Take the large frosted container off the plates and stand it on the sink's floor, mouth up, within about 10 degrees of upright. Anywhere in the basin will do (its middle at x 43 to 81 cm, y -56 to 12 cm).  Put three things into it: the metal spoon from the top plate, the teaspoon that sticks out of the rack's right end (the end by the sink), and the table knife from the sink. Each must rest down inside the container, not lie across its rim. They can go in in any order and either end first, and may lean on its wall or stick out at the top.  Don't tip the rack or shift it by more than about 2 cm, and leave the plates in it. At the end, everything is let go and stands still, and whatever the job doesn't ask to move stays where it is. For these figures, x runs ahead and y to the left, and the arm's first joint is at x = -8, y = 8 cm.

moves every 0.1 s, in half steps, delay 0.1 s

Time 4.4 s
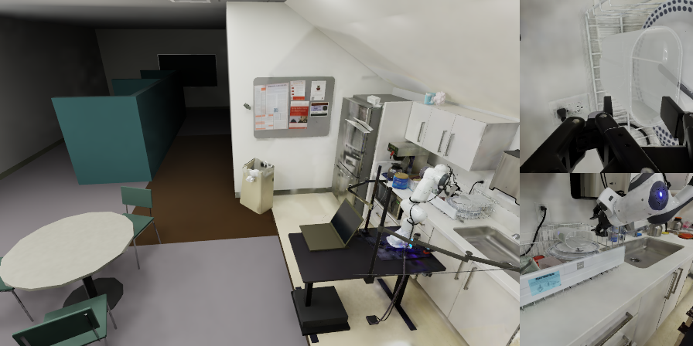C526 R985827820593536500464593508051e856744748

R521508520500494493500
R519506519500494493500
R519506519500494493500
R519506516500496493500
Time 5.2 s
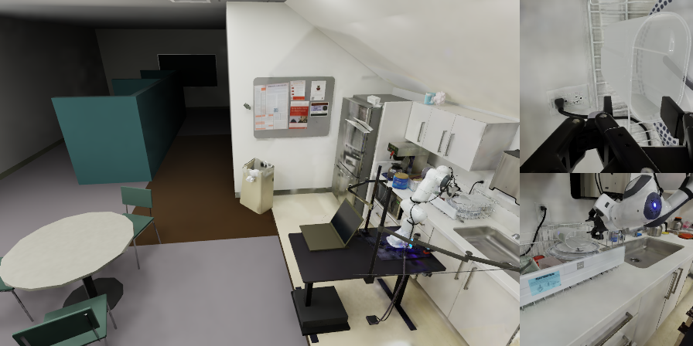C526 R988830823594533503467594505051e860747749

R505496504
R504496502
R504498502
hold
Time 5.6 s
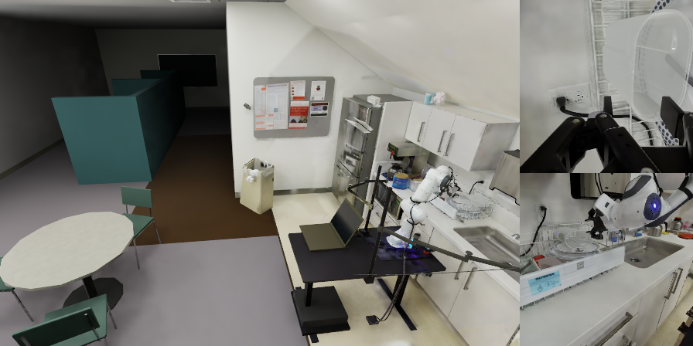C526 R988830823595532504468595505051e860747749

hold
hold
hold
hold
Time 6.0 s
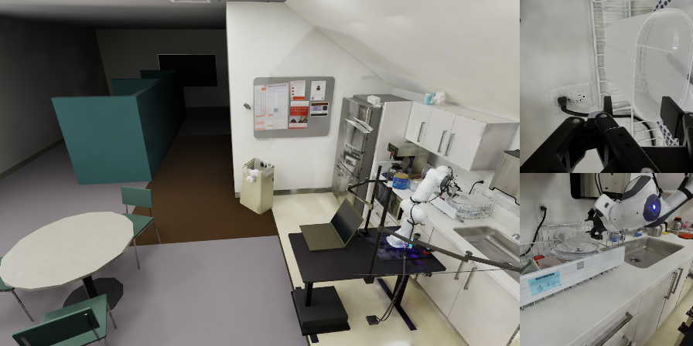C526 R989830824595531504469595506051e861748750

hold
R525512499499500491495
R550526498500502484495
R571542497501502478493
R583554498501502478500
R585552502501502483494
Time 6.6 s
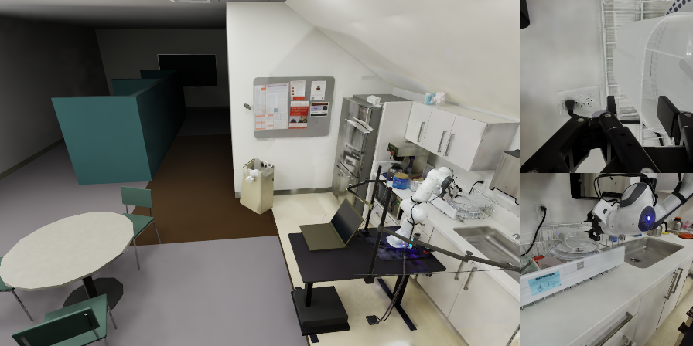C526 R996833822598521503479598505042e866752751

R580544505502500487500
R570530507501500490500
R548516506
R539510507
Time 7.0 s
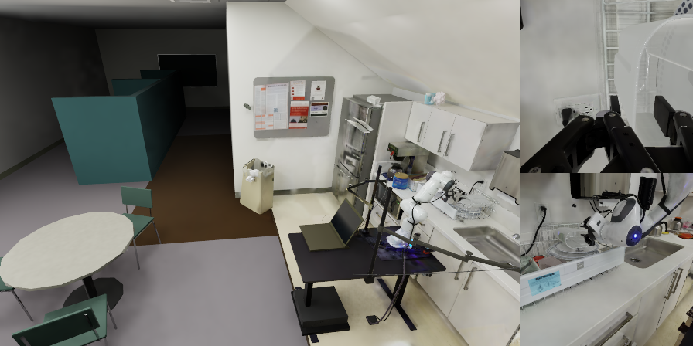C526 R999839822599514503485599505039e875759753

R534506505
R531504505
R527506502
R524508502
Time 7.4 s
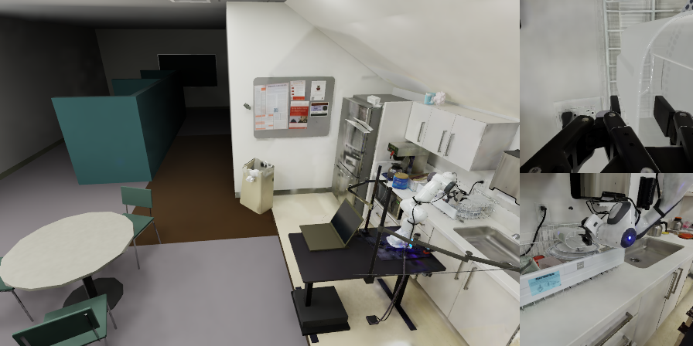C526 R999839823599513503487599506039e878762754

R524510502
R524510502
R523510503
R515510502
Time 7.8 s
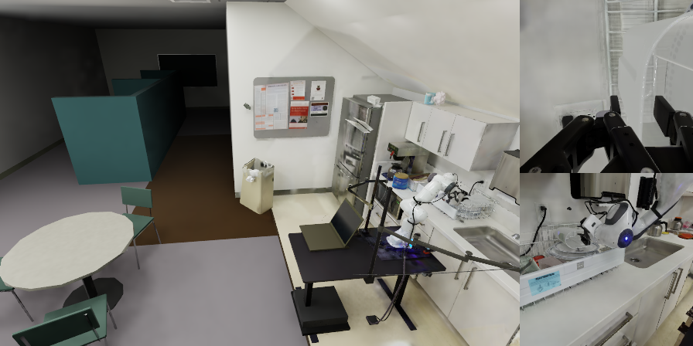C526 R999839822599512502488599507039e880764754

R511508503496498505500
R507508503496498505500
R504506502496498505500
R501506502496498505462
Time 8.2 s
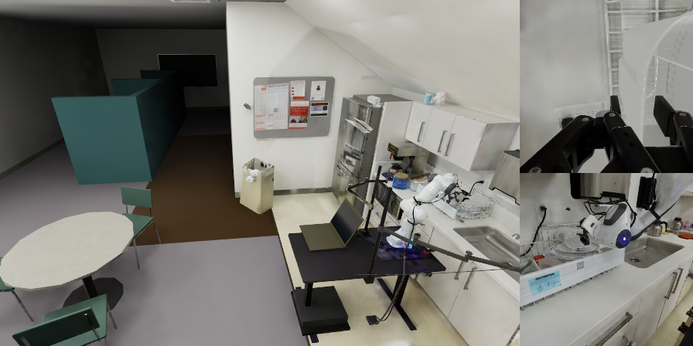C526 R999839823599512502488599508039e881766755

R500506500496498505462
R502506499496498505465
R501504497498498504475
R501502497498500504486
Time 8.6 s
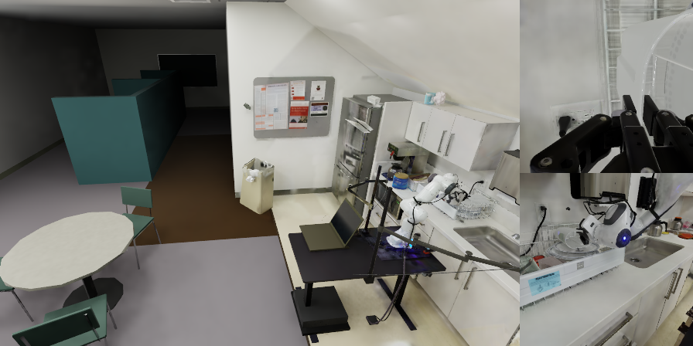C526 R999840823599513503487599506010e881766755

hold
R498504497
R498504497
R498504497
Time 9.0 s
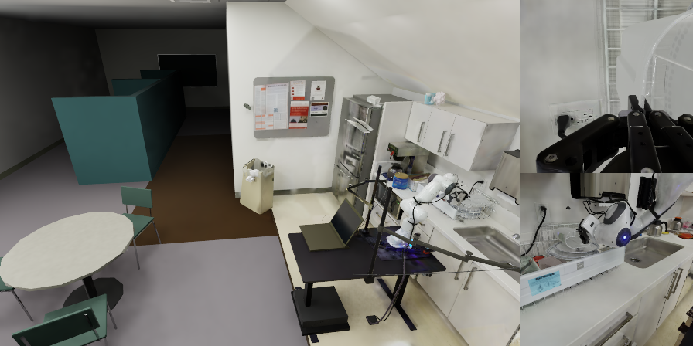C526 R999840823599513503486599505004e881766755

R498504497
R496504498
R496502498
R497502499
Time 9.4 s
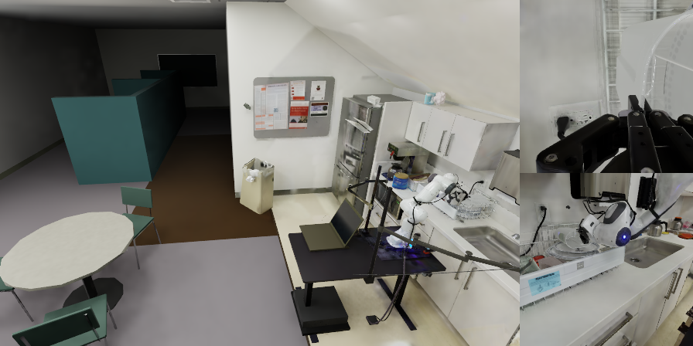C526 R999840823599514503486599506004e881766754

R497502499
R497502499
hold
hold
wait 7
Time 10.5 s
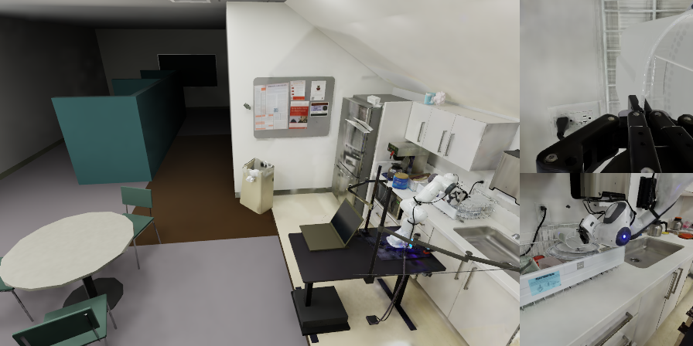C526 R999840823599514502486599505004e880765754

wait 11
R485456502
R471410506
R459366509
R453326507
R466348502501500495496
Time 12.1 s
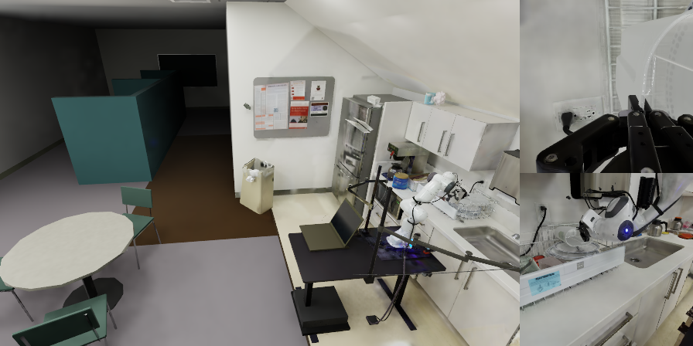C526 R999834825598517503483598506004e877761753

R456352485502504496496
R447362471504506500496
R430370454508510505496
R418370442510512505496
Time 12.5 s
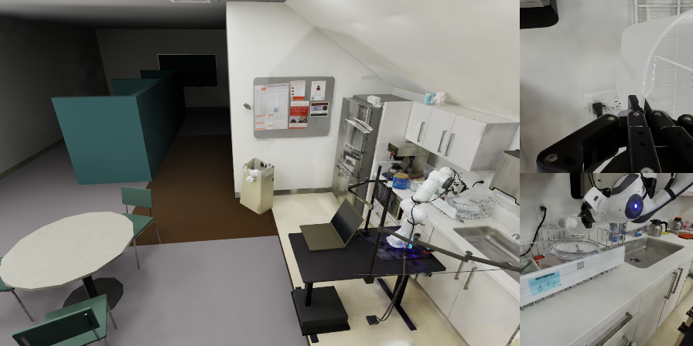C526 R999817824598519502481598508004e866751751

R414386435510514505496
R415404430510514505496
R426420435509514506496
R427430434510514505496
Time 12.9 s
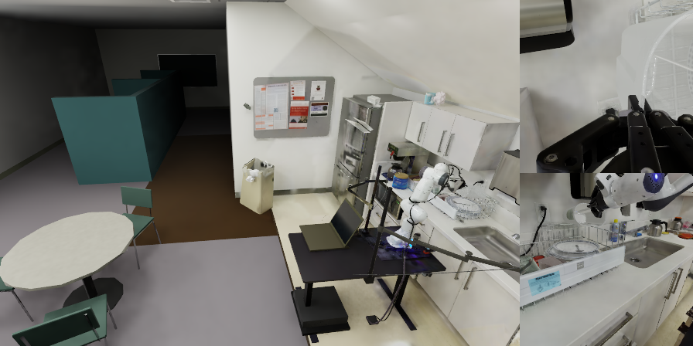C526 R990806815596527496474595515004e850742746

R430432435511514507496
R437432438510512505496
R438432432511514507496
R437432428514516508496
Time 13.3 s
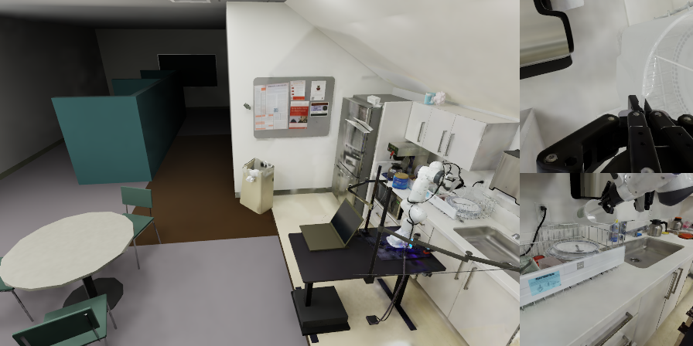C526 R980803807593534491468592522004e837738744

R443434429514516508496
R446438423515516510496
R450444418517518513496
R457448421517518513496
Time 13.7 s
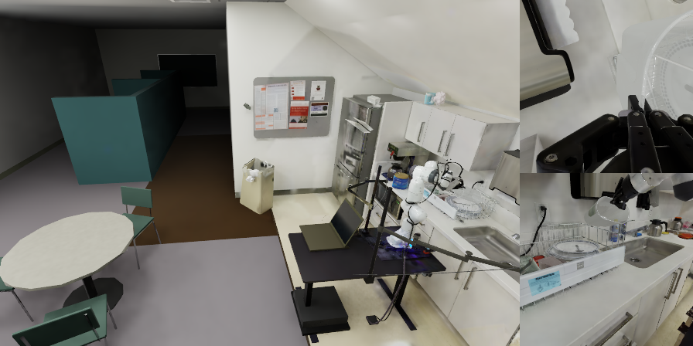C526 R971801796589544485462587533004e825736741

R465454416520518514496
R470460415521520515496
R478464425520518514496
R485470425520518514496
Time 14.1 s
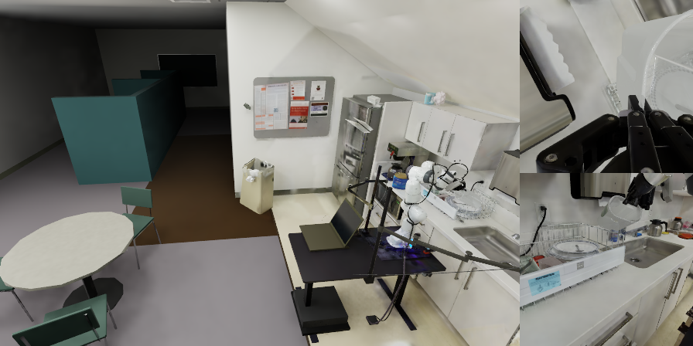C526 R966801784582554481458579544004e817735738

R492478425521518515496
R497480434518516515496
R505484431519516516496
R511490430520518518496
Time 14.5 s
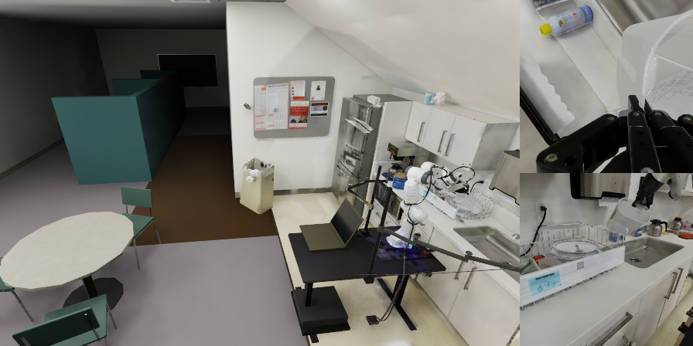C526 R963804771572566479455568558004e814735735

R514488435518518517496
R518492430518520517496
R523498430517520520496
R526498439516518518496
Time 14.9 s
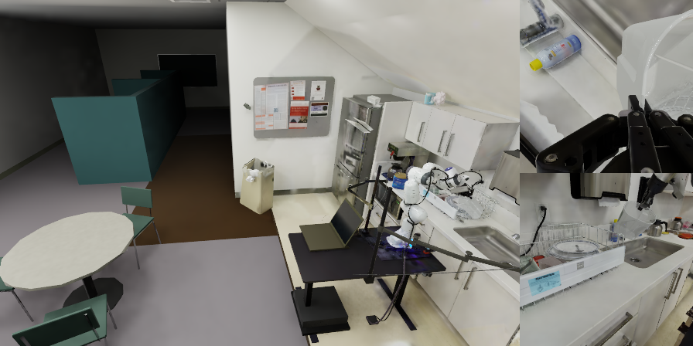C526 R962809758562576479455556569004e814735733

R532500436517518520496
R538502435518518522496
R539498441517518520496
R544502438517518520496
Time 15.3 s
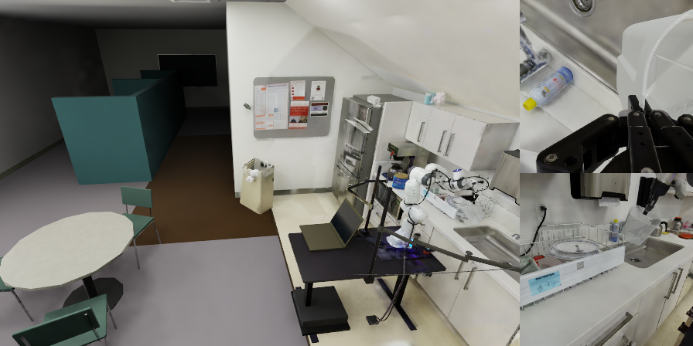C526 R963815747550585481457543579004e818735731

R546506437518518522496
R545506442517516520496
R546512441517518520496
R548518440517518520496
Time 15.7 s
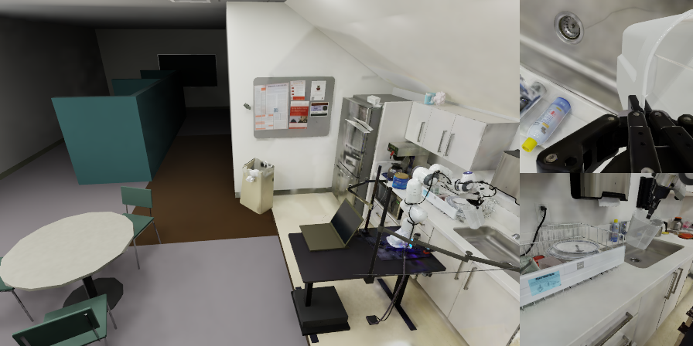C526 R964820738539591485461532586004e823735731

R548518445514516519496
R550526444514516519496
R552532443515516521496
R552532447514516519496
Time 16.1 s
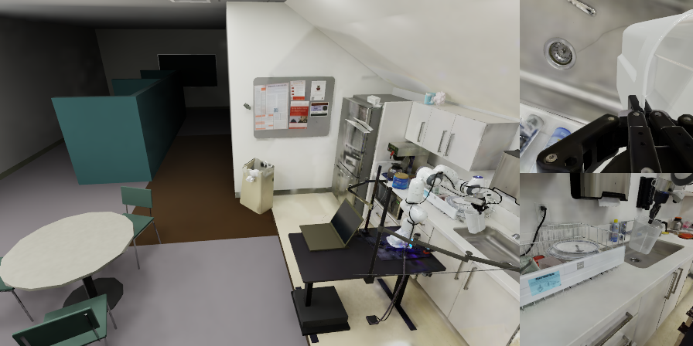C526 R965829728526596491468517593004e833736731

R555538448513516518496
R555544452513514518496
R554544458512512516496
R554550462511512514496
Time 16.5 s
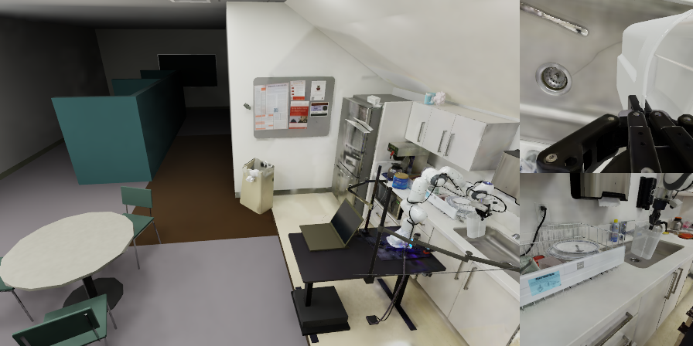C526 R968840720515599498476506597004e843738731

R555554464511510514496
R554552469508510514496
R554556469508508514496
R555560471510508513496
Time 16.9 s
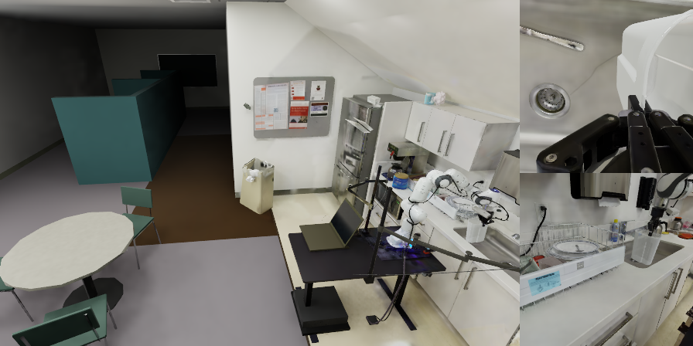C526 R970852715507600503483498599004e854742732

R553556472510508513496
R550560474509506511496
R550560479506504510496
R547556485504502507496
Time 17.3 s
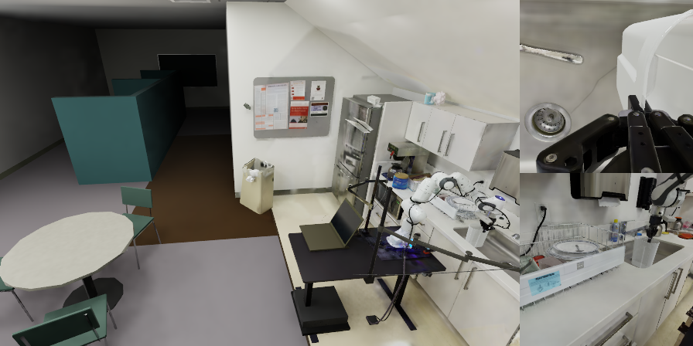C526 R972864711501600508490492599004e864748731

R544536492
R543528497
R543520502502496499496
R542516503
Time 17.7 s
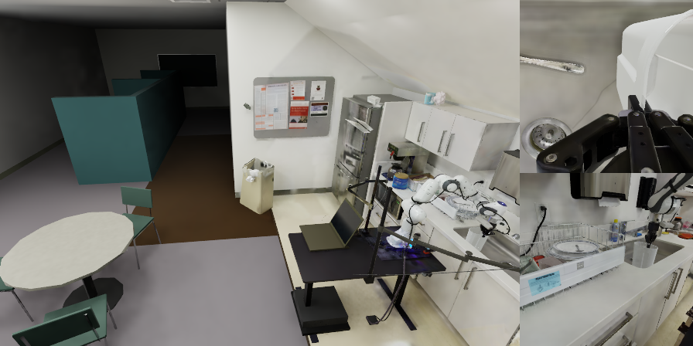C526 R972873710497600509492490599004e871752731

R542514503
R542510500499496494496
R542506500499496494496
R542504500500496493496
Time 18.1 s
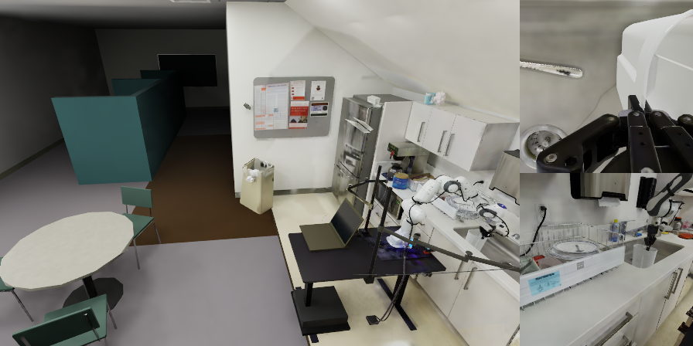C526 R972877710496599510492490599004e873754731

R540502501500496493496
R540504501499496494496
R539506502499496494496
R539506502499496494496
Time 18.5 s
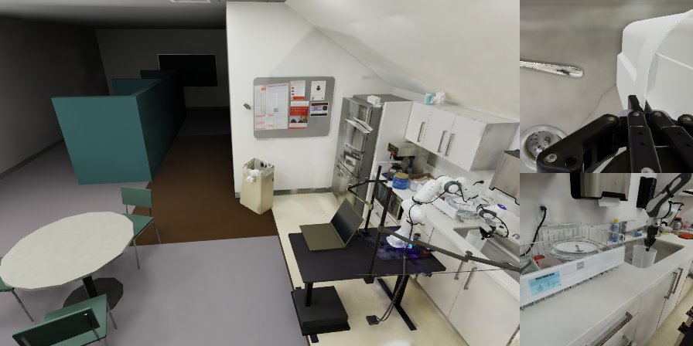C526 R973878710497599510492489599004e873754731

R536504501500496496496
R534504503500496496496
R534504503498496497496
R534504503498496497496
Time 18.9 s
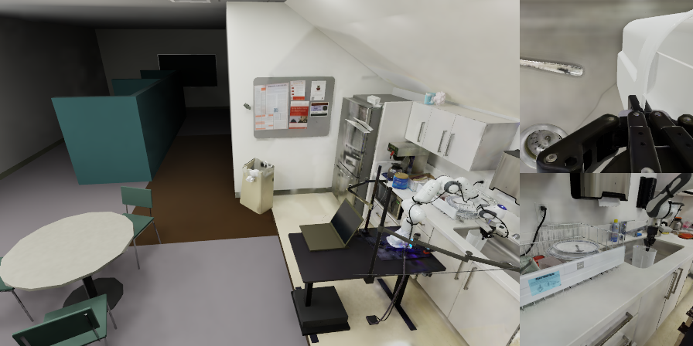C526 R973878710497599511492489599004e874755731

R533502504
R528502504
R525502503
R523502503
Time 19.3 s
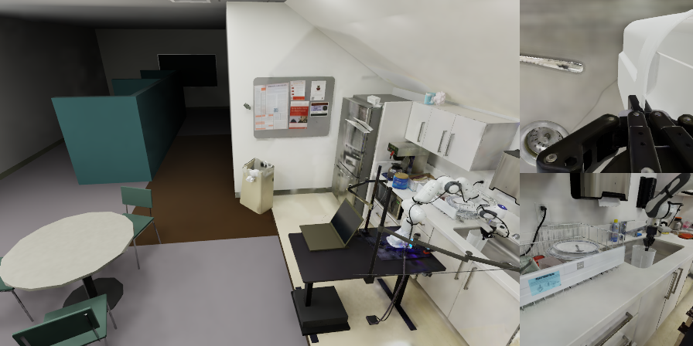C526 R975879710498599510492490599004e874755731

R520502502
R517500501
R515500502
R515500502
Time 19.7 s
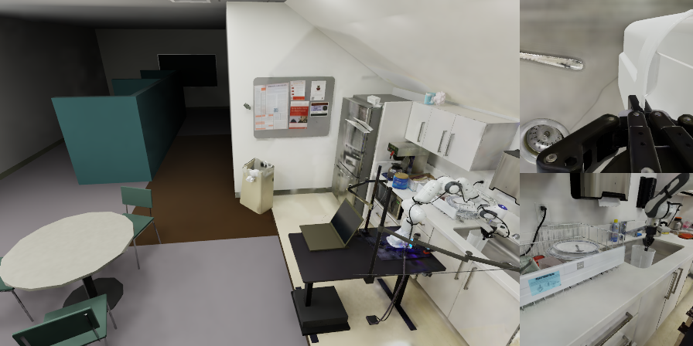C526 R976879710498599510491490599004e875756731

R513500502
R510500501
R504500500
hold
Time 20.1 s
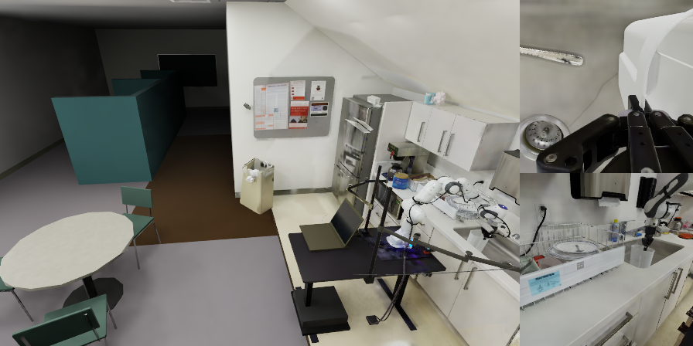C526 R977879710499600510490490599004e876756731

hold
hold
hold
R497500499500500500528
R497500499500500500528
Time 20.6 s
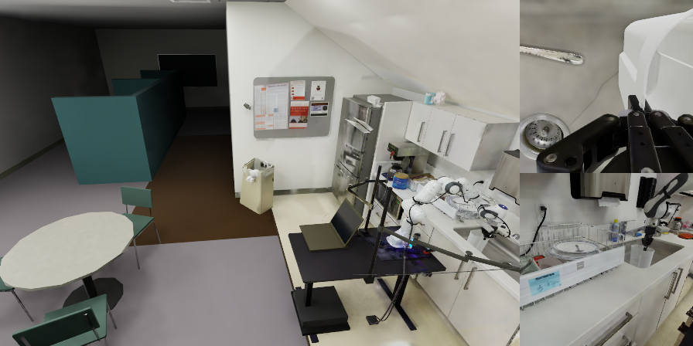C526 R977879710499600510490490599006e876757731

R498500501500500500525
R500496500499500498515
R500492500501500497506
R500490500
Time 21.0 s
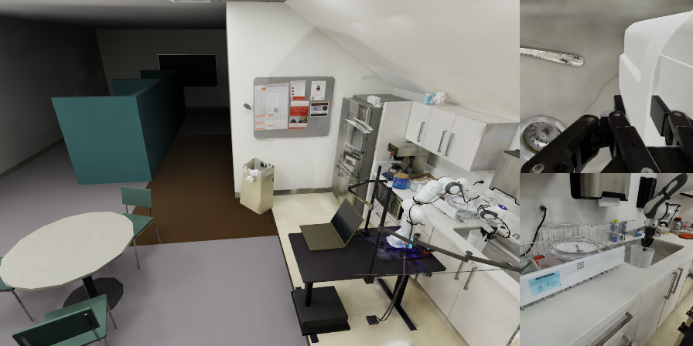C526 R977880710499600509490490599032e876757731

R498490501
R497492502
R497492502
R496492500
R496496500
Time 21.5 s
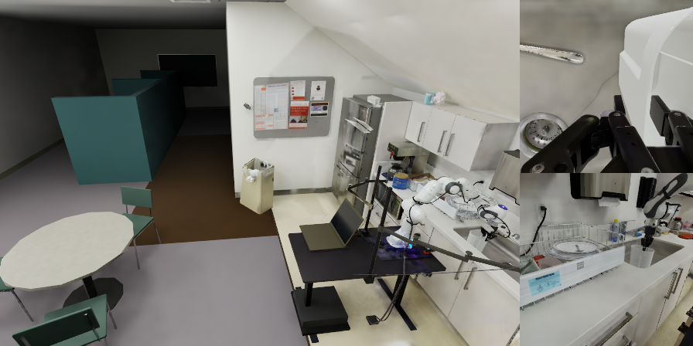C526 R978879710499600510490490599032e876757731

R493498500
R493454500
R492408502
R493378523499502498500
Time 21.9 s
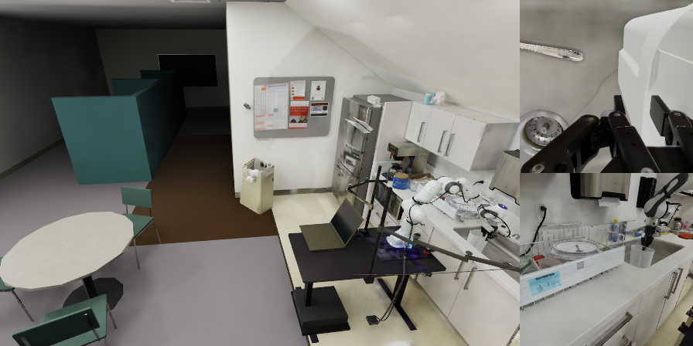C526 R978877710500599510490490599032e875755731

R492366540497506495500
R490390557495510491500
R484422570494514490500
R482450574494516490506
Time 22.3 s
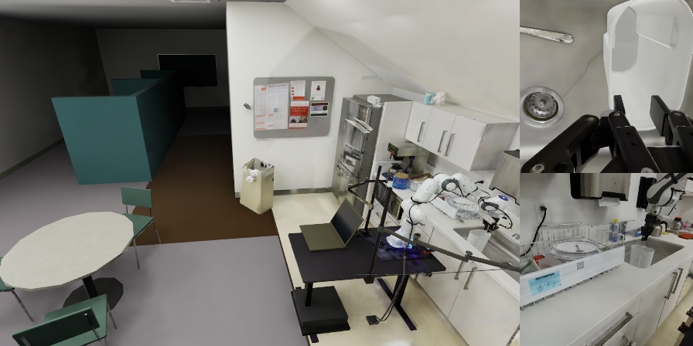C526 R980858717506599512490489599032e866749732

R486462574492518486506
R490464572491518485507
R493462572491518485500
R493458572492518484500
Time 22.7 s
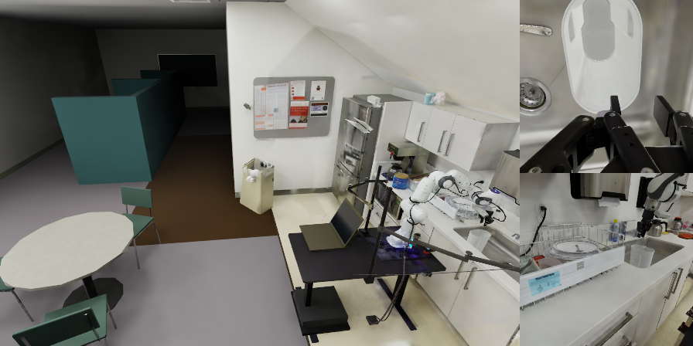C526 R979851730514599510496491599039e858744735

R495456573494518483500
R495456573494518483500
R495456573494518483500
R496456575494518483506
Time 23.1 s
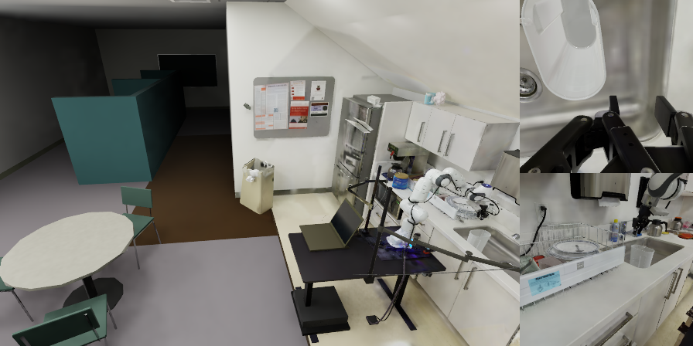C526 R979844743524597506503493600041e851741737

R497456577493518481506
R499456575495516480507
R499458575495516480500
R501458574496518482500
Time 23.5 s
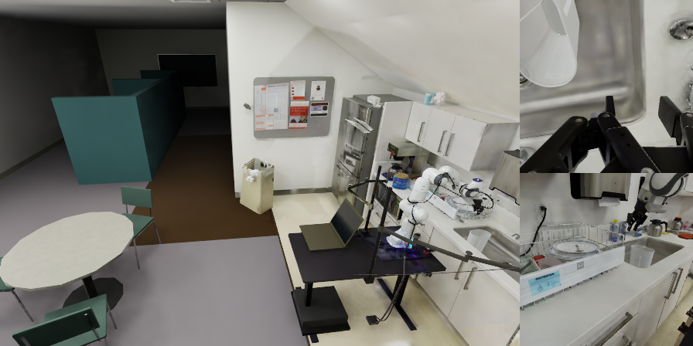C526 R979837756534594503508494600049e846739738

R502458576496518482500
R505460577497518480500
R506462579497518480500
R507468580497516480506
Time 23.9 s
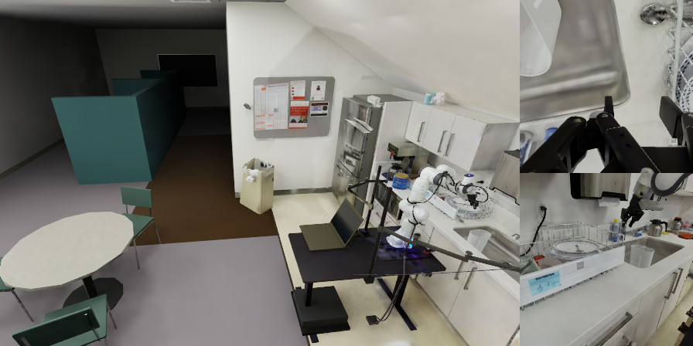C526 R979832767541591499513495599049e843738739

R509472581496516482506
R513476583496516482506
R519480585497516480500
R524484586499516482500
